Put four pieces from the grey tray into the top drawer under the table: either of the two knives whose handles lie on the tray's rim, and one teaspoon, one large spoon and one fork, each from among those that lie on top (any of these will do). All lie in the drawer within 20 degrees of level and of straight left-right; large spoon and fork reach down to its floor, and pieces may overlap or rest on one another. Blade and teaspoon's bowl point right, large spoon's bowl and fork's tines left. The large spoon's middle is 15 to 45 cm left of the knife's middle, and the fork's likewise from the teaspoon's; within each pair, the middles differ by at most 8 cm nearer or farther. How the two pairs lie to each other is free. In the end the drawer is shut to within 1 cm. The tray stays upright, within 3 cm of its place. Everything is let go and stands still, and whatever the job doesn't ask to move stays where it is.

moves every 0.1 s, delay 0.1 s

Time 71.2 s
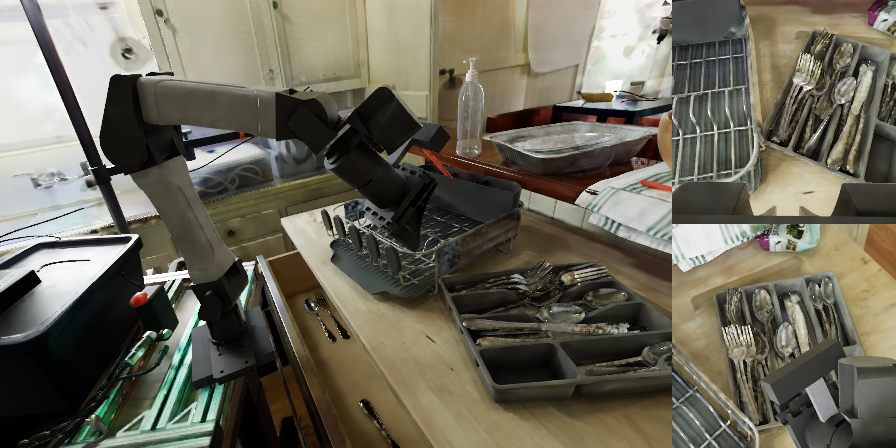C526 R528572358567572518527499404020

R594506438500538491500
R592513444499532493500
R589520450499526495500
R586525455499522496500
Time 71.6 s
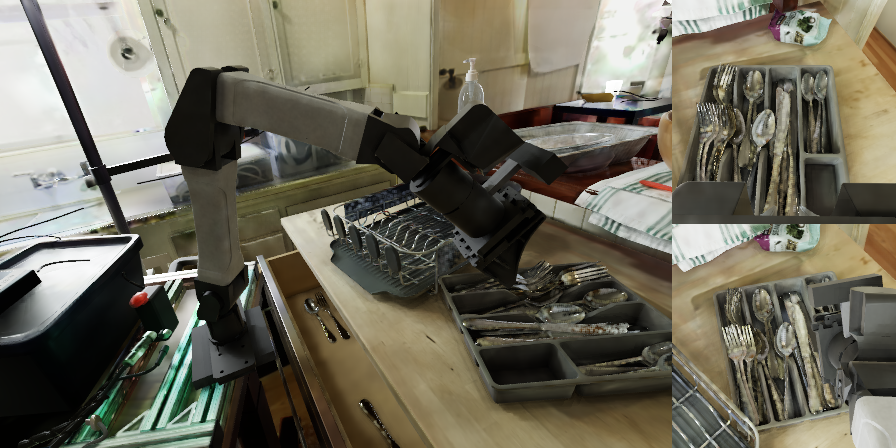C526 R559580341571570496495500400020

R580526460498518497500
R575525464498516497500
R562526473498512497500
R547529482498508498500
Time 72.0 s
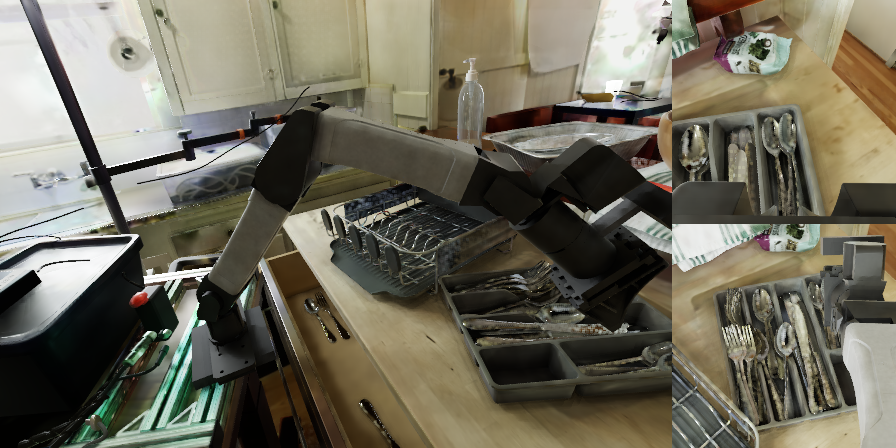C526 R584589331573567486482500402020

R526529492499505501500
R515527497499503502500
R506516498499502502500
R502505499
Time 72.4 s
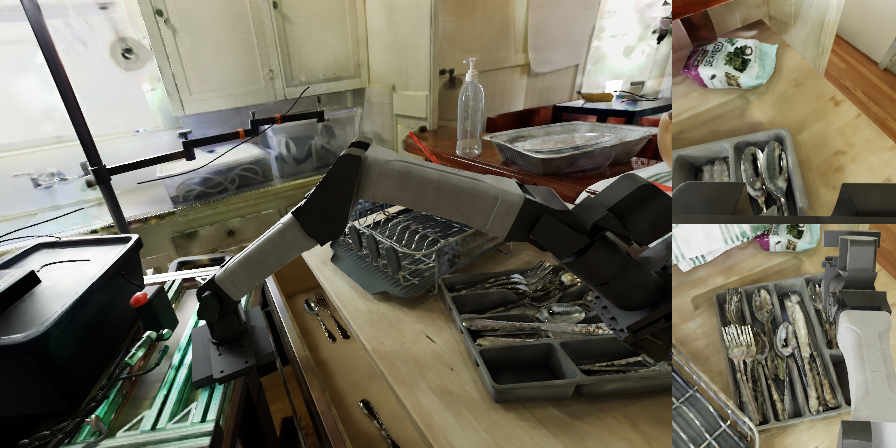C526 R594599327573566483477500403020

R502498500
R502495500
R501496500
R501498500
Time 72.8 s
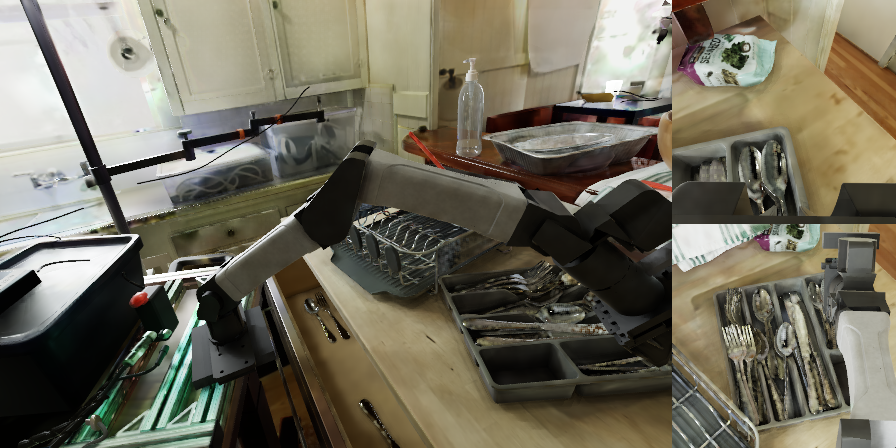C526 R594600327573566482477499403020

hold
hold
R498503502
R497504502
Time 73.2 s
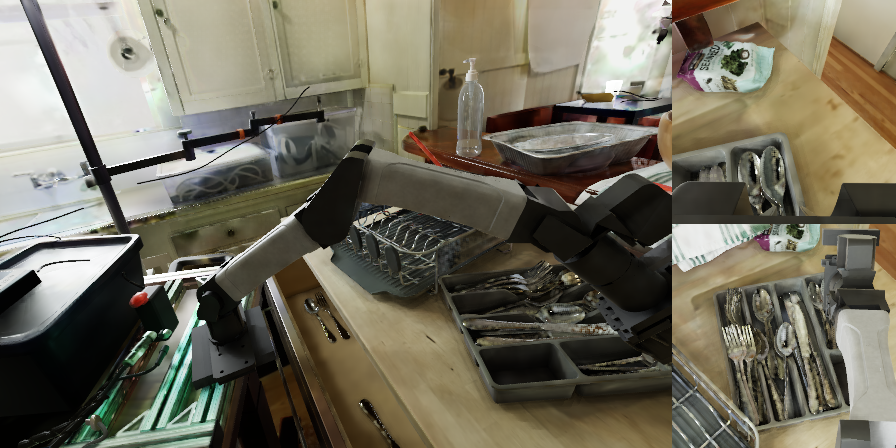C526 R595598327574565481476498403020

R497505501
R497505500
R498504500
R498504500
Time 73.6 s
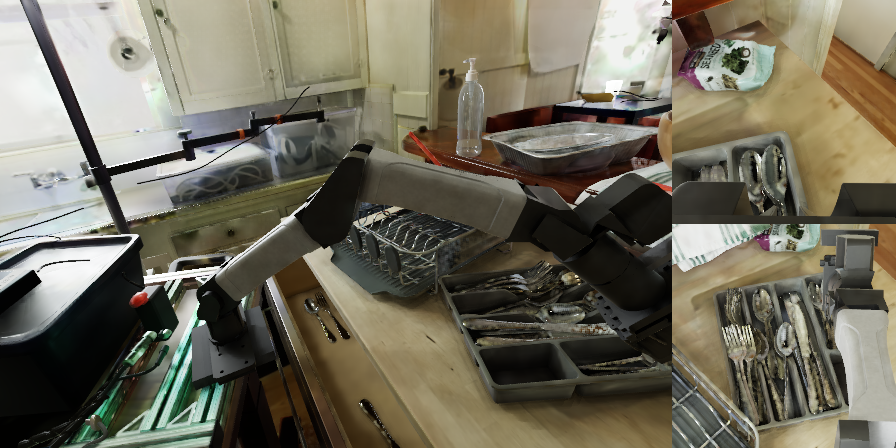C526 R595599327573566481476498403020

R499503500
R499502500
R499502500
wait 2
R500506501
R500510503
R500514504
R501515504
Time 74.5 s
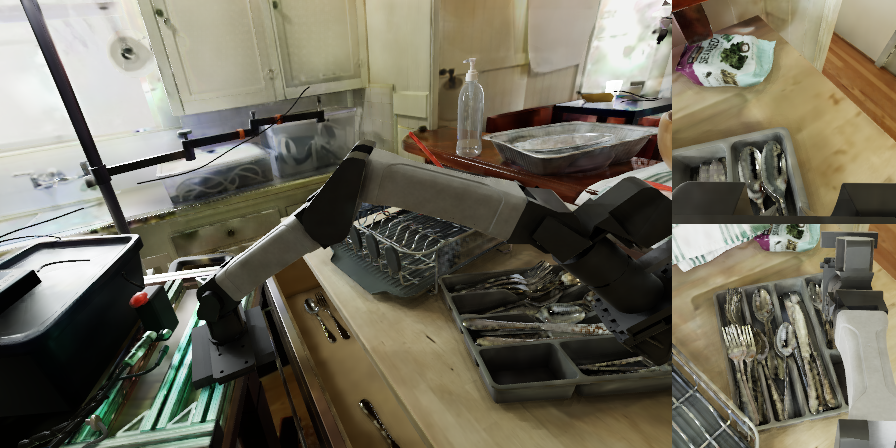C526 R593602327571568481476498403020

R504510503
R506506502500500497500
R507503500499500496500
R506502500499500496500
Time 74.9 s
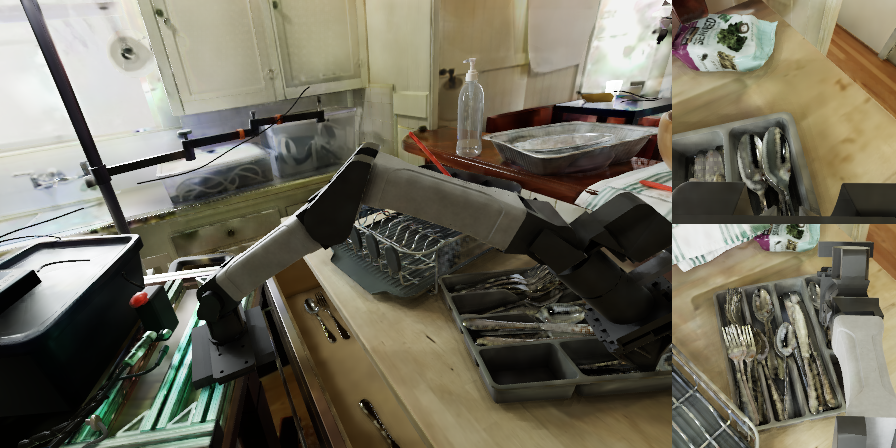C526 R593605328570569482476499403020

R506502500499500497500
R505501500499500497500
R506499500499500497500
R506498500499500496500
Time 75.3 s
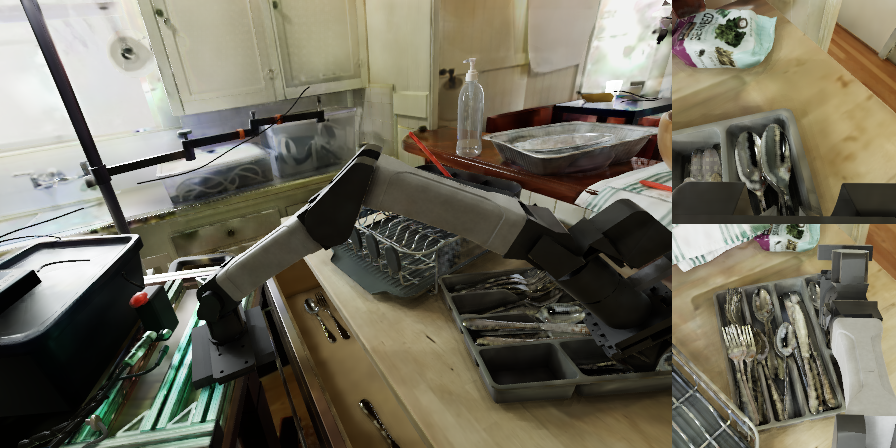C526 R593607328570569482476499403020

R506498500499500497500
R505498500499500497500
R505497500
R505496500499500497500
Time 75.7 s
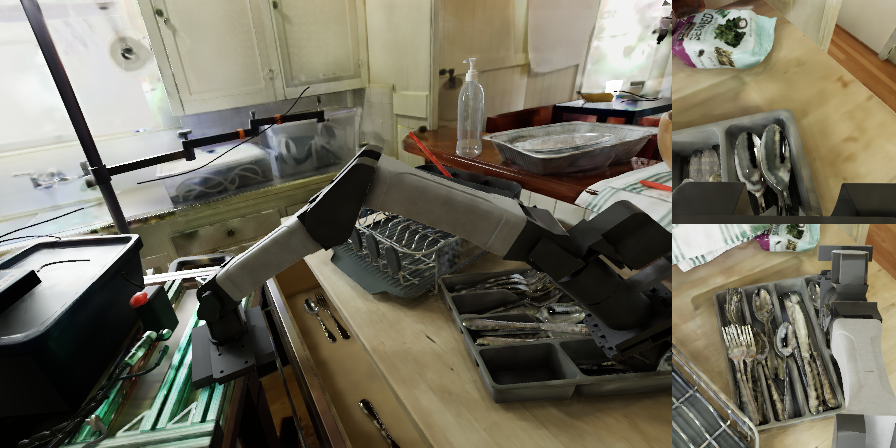C526 R593607328571568481476499403020

R504497500
R503498500
hold
hold
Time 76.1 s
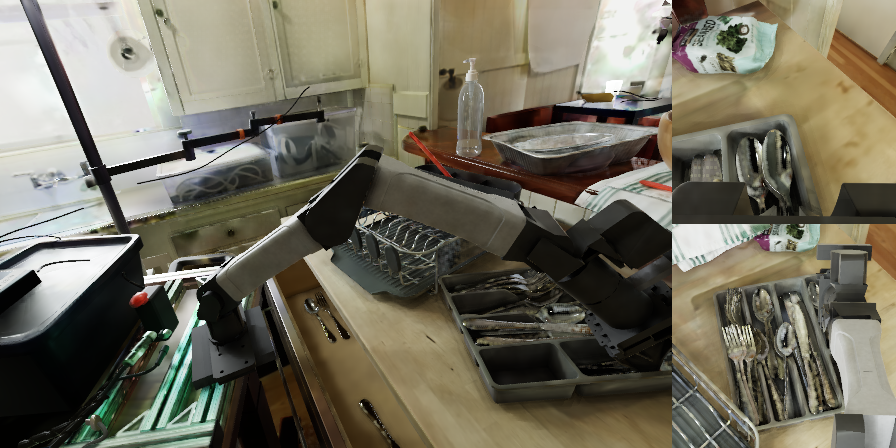C526 R594607328572567481476498403020

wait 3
R500501501
R500502502
R500502503500499500492
R500502504501499500492
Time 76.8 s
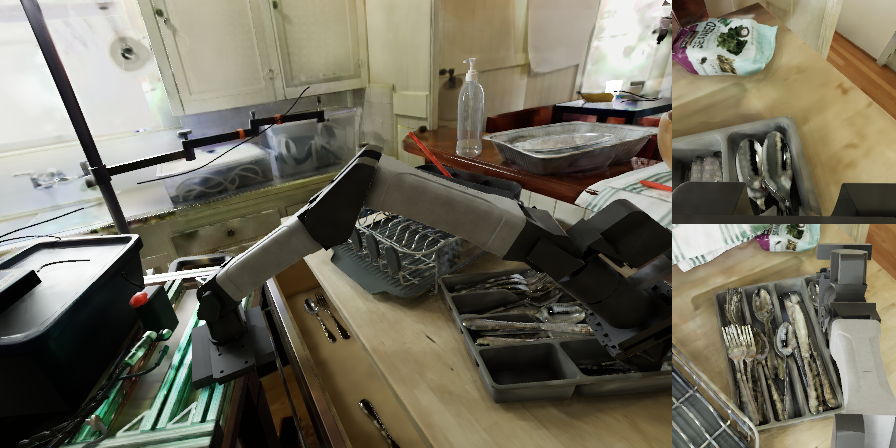C526 R595607328572566481476498403016

R500501504
R500500503
R500500502500499500490
R500500502500499500490
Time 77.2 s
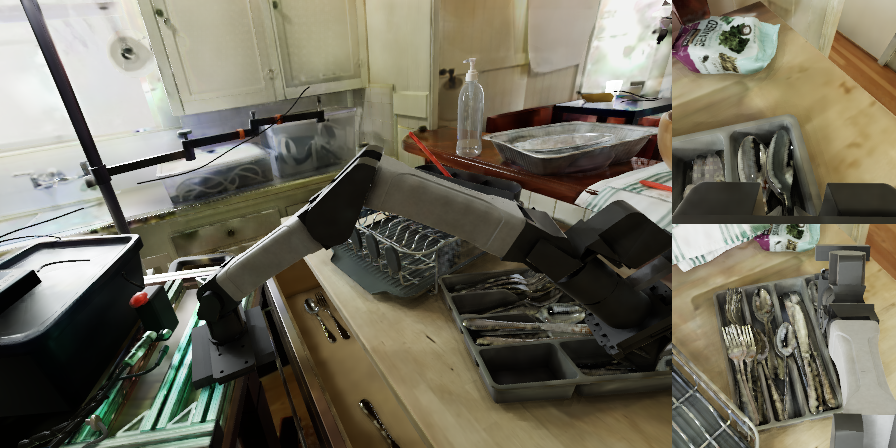C526 R595607329572566481476498403007

R500500502500499500494
R500500502500500500494
R500500501500500501494
hold
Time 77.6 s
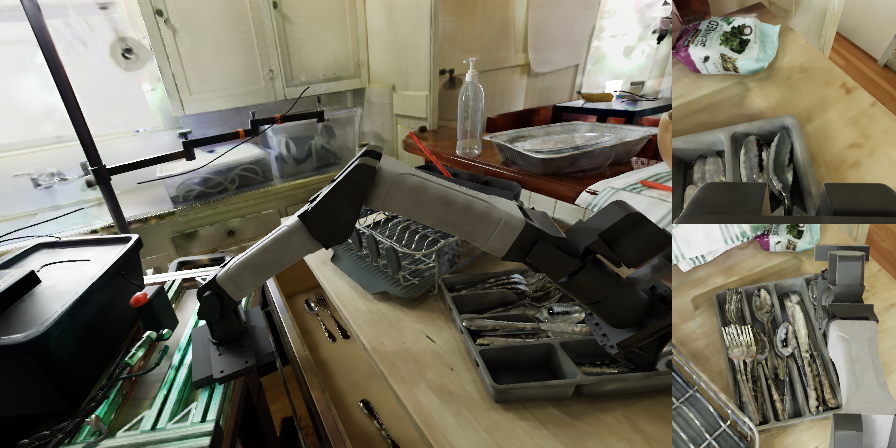C526 R595607329573566481476498403007

hold
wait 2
R500499502500500500514
R500499502500500500506
R500499501501500500505
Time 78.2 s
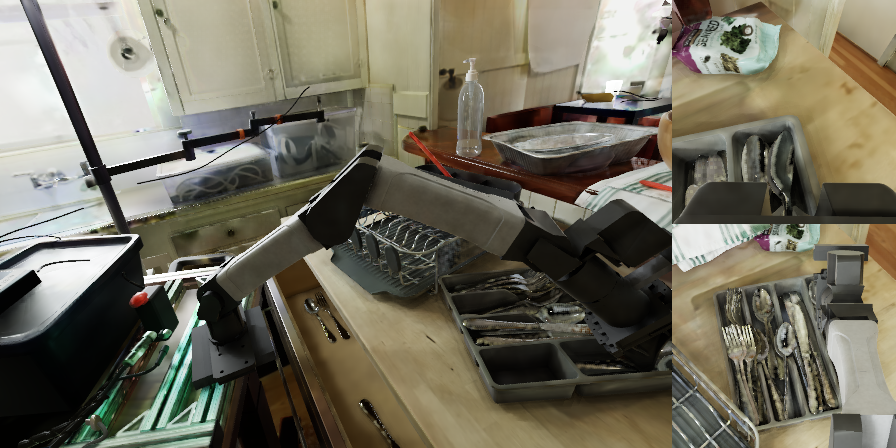C526 R595607330573566481476498403013

R500499501501500500493
R500499502501499500505
R500498502
R501498501
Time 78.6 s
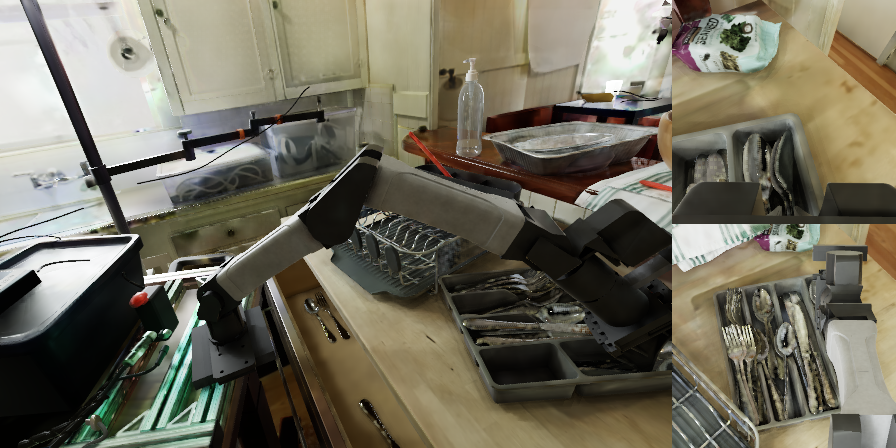C526 R594608330572567481476498403011

R501498501
R501498501
R501498501
R501498501
R501498501
R501498501
R501498501
R501498501
R501498501
R501498501
R501498501
R501498501
R501497501
R501496501
R501493500
R501490500500501500500
R500487498500501500505
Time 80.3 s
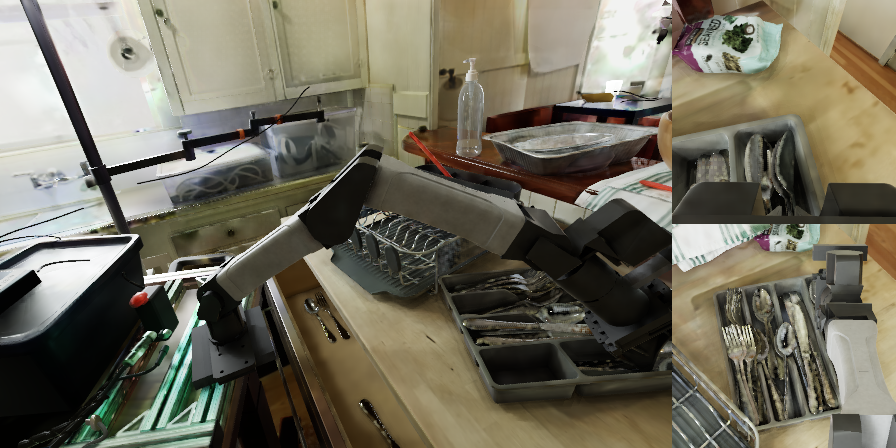C526 R595607330572566482477498403011

R499485496500502500505
R497487493
R496487491499503502500
R496487490498503501500
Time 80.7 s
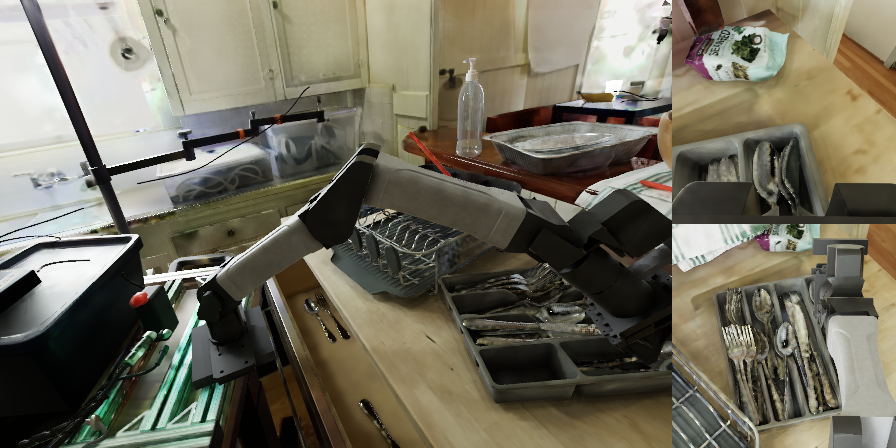C526 R596604331573566484478500402015

R496488489498503501500
R494494490498503502500
R495493490498503502500
R496492490497503501500
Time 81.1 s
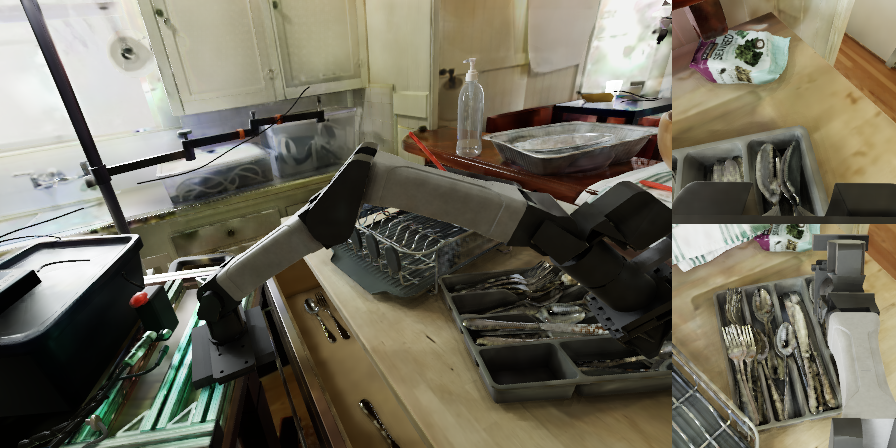C526 R595602331573567485479501402015

R497493490497504500500
R496496490497504501500
R496496490497504501500
R496496489497504501500
R497496491498503500500
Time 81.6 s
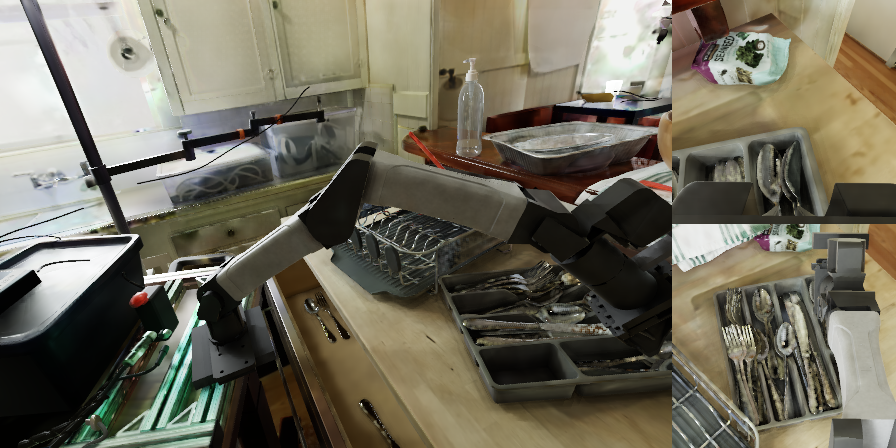C526 R596601331573567485479501402015

R498495492498503500500
R498495494
R499495495
R500495498
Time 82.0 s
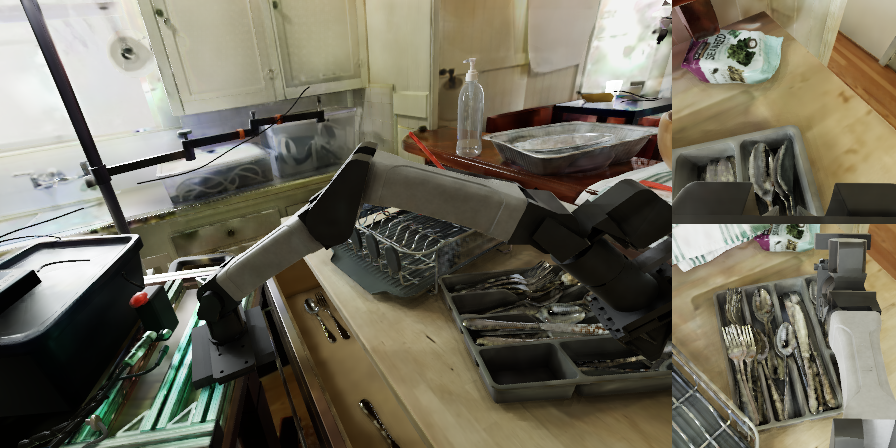C526 R595601330572567482477499403015

R500495500
R500495501
R501495501
R501495501
R501495501
R501496501
R501496501
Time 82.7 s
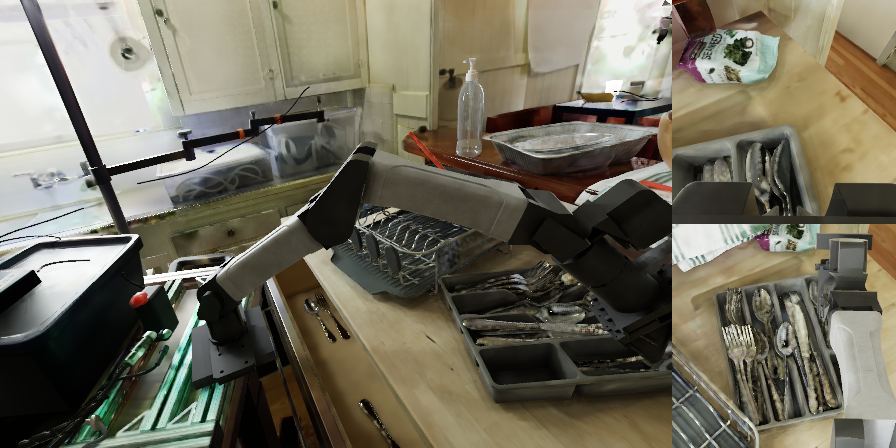C526 R595601329572567481476498403015

R500497501
hold
hold
R500502501
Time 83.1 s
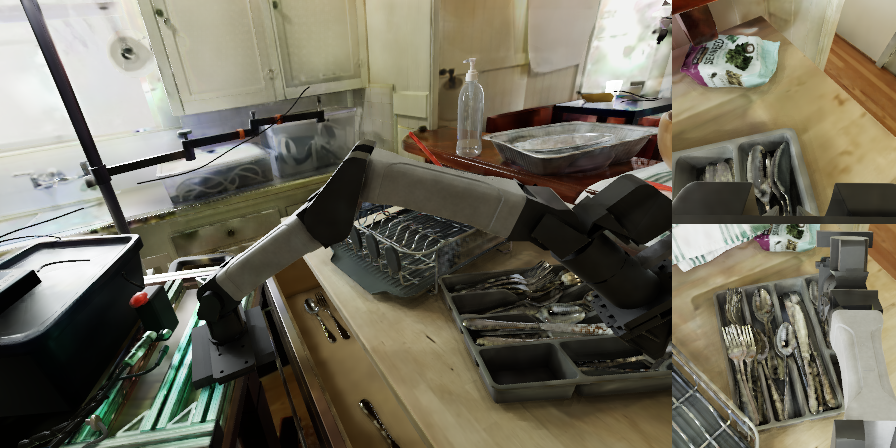C526 R595600329572566481476498403015

R500504500
R500504500
R500503500
R500504500
R500503500
R499499499
R499494497
R497493493
R496490489
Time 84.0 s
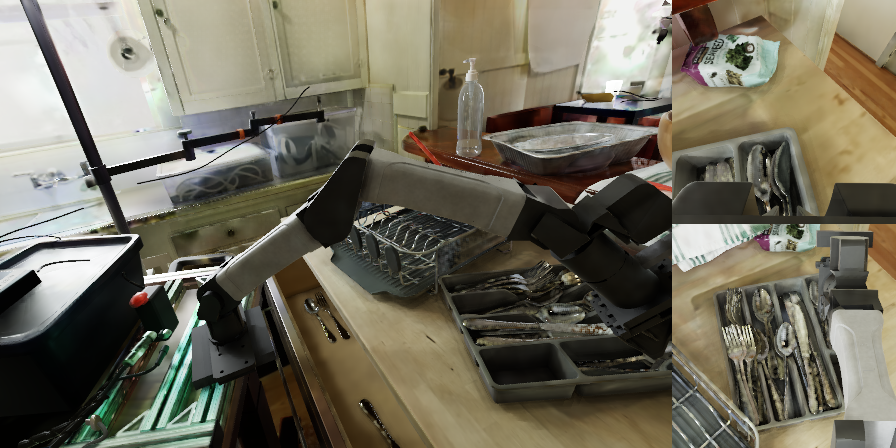C526 R594599329572567481476498403015

R495490484
R495487482
R495487483
R496486484
